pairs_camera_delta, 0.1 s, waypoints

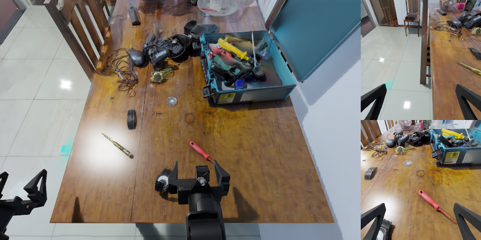R 42 121 499, -4 -64 77, 100 -4 2, 99. L -411 146 489, -5 -64 76, 100 -7 2, 99. Base. Camera 611, 0 -49 -87

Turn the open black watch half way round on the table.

R: position x=+0 y=+0 z=+0 | L: position x=+0 y=+0 z=+0 | base forward=+3 left=+1 turn_left=+0.0
